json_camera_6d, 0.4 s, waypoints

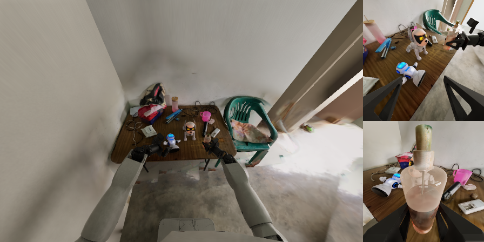R 191 164 855, -56 -48 68, 82 -40 40, 46. L -102 160 745, 63 -11 77, 69 52 -50, 89. Base. Camera 865, 1 -69 -73
{"right": {"position": [0.191, 0.164, 0.855], "rotation": [-0.079, -0.783, -0.617, 0.822, -0.402, 0.404], "gripper": 0.046}, "left": {"position": [-0.102, 0.160, 0.745], "rotation": [0.346, -0.845, -0.408, 0.691, 0.523, -0.498], "gripper": 0.089}, "base": [0.000, 0.000, 0.000]}

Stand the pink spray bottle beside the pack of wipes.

{"right": {"position": [0.146, 0.169, 0.843], "rotation": [-0.100, -0.774, -0.625, 0.736, -0.481, 0.476], "gripper": 0.034}, "left": {"position": [-0.079, 0.154, 0.732], "rotation": [0.357, -0.807, -0.470, 0.583, 0.586, -0.563], "gripper": 0.089}, "base": [0.000, 0.000, 0.000]}
